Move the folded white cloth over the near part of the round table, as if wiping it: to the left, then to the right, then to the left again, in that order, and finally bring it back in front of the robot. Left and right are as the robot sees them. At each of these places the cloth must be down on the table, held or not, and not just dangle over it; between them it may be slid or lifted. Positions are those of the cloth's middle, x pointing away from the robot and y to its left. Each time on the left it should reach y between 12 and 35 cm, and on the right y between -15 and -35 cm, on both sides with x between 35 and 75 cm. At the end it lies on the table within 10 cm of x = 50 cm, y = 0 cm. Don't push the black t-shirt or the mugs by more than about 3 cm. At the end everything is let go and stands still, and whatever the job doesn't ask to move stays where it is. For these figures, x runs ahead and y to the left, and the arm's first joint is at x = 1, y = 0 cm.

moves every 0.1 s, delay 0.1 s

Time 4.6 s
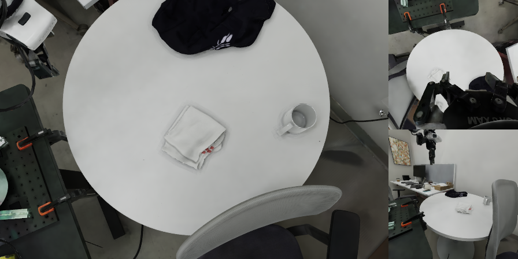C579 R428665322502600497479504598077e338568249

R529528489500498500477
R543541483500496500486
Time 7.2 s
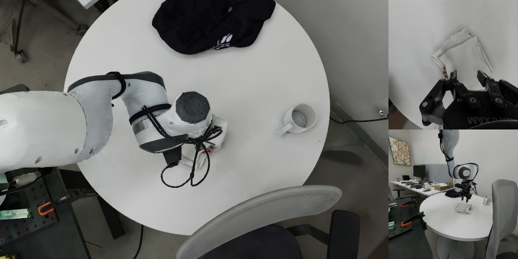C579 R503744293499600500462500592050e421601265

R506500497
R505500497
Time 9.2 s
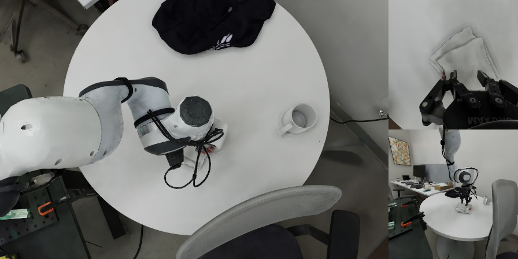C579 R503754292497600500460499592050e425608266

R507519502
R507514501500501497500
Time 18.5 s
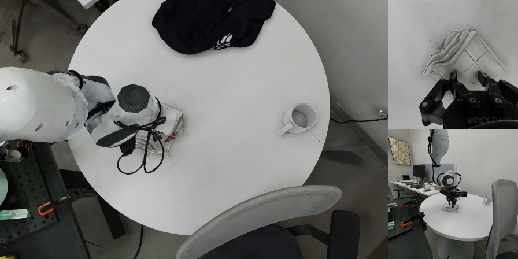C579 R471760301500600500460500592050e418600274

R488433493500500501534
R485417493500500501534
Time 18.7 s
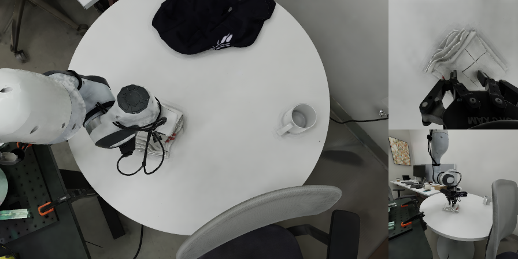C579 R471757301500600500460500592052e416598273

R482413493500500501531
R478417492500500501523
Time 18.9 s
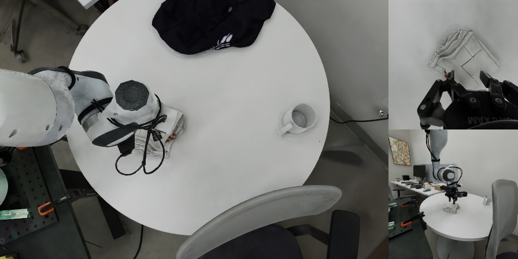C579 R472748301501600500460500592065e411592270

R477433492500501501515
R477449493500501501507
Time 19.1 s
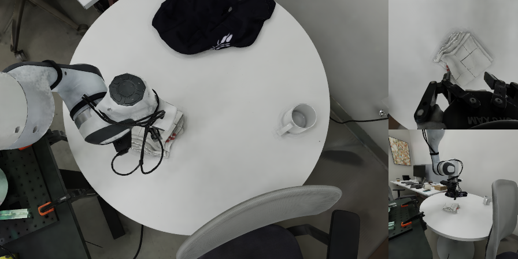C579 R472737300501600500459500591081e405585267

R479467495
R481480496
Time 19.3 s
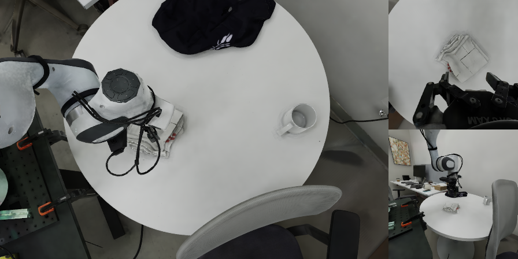C579 R471731300501600500459501591084e400581265

R484487497
R486490498
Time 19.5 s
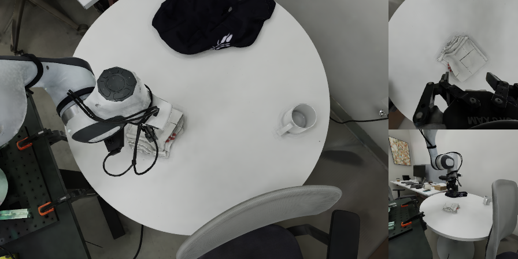C579 R470729299502600499459501591084e398580265

R487490498
R488490499
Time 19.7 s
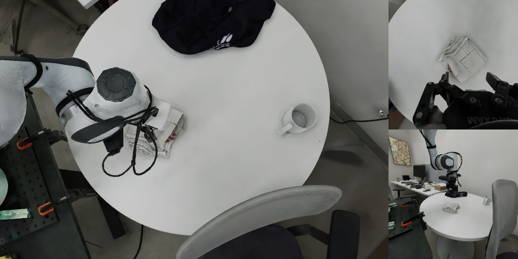C579 R469729299501600499459501591084e398579265

R490490499
R493491499
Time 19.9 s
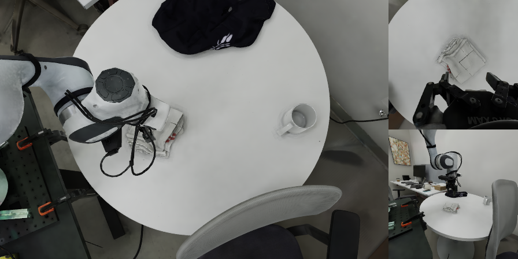C579 R468728299500600500460500592084e397579265

R496494499
R498498499
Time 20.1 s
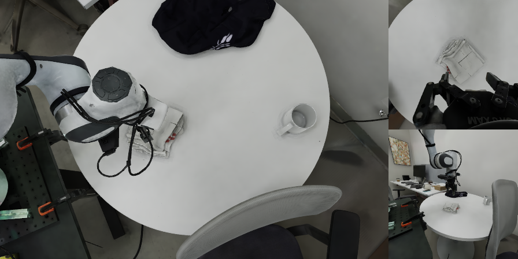C579 R467727299500600500460500592084e395578264

hold
R501502500
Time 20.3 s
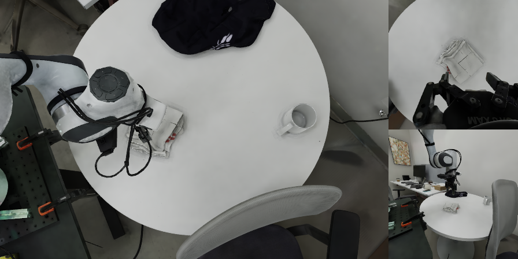C579 R466726299500600500460500592084e394577264

R502503501
R502502501
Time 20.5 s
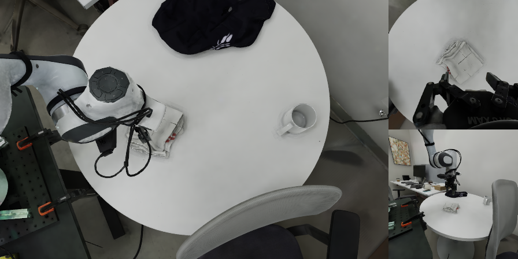C579 R466726298500600500460500592084e394577264

R502502501
R502502501
R502502501
R502502501
R502502501
R502502501
R502502501
R502502501
R503502501
R503501501
R502501501
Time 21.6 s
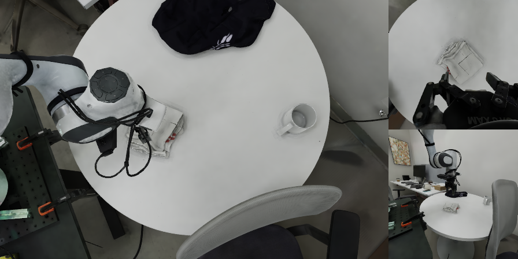C579 R466726299500600500460500592084e395577264

hold
hold
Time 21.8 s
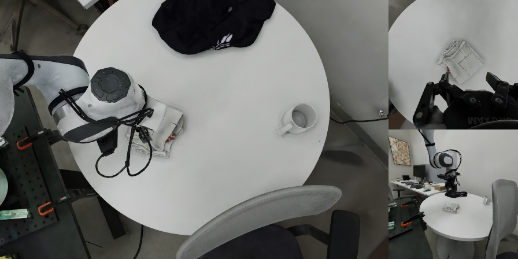C579 R466726299500600500460500592084e395577264

hold
hold
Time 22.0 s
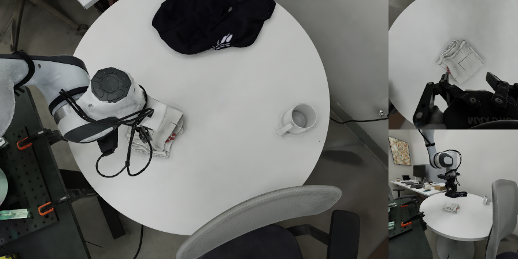C579 R466727299500600500460500592084e395578264

done
